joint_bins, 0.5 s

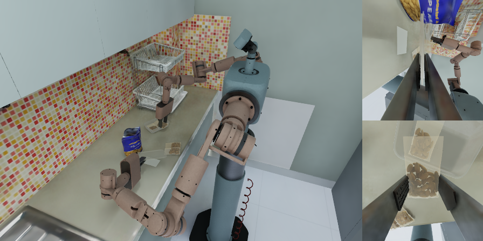R joints -24 94 32 -58 43 97 59, 513 -102 78, 16 -1 -99, -17 -98 -2, 47. L joints -107 -42 122 -88 -123 62 -6, 431 295 129, 11 -94 -33, 15 -31 94, 5. Camera -70 995 951, 31 -76 -56, -93 -38 0

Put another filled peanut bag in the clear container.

121 125 172 157 88 132 137 130 128 128 128 128 128 128 128 0
